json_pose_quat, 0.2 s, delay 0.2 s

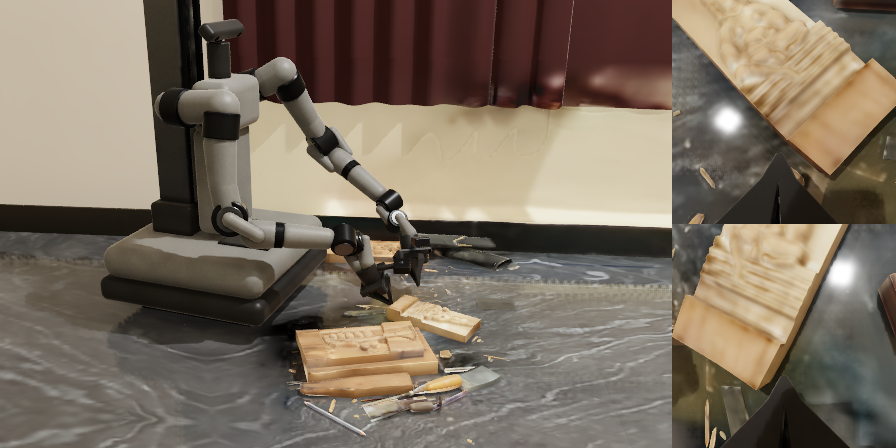R 470 -10 71, 42 35 -84, 24 -93 -26, 0. L 510 133 72, 37 -55 -75, -83 -56 0, 0. Camera 952 -1632 905, -34 88 -34, 93 36 0
{"right": {"position": [0.470, -0.010, 0.071], "rotation": [0.160, -0.955, -0.088, -0.235], "gripper": 0.000}, "left": {"position": [0.510, 0.133, 0.072], "rotation": [0.167, 0.827, -0.435, 0.313], "gripper": 0.000}}

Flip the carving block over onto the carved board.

{"right": {"position": [0.474, -0.006, 0.074], "rotation": [0.166, -0.952, -0.089, -0.240]}, "left": {"position": [0.507, 0.134, 0.068], "rotation": [0.174, 0.827, -0.436, 0.310]}}
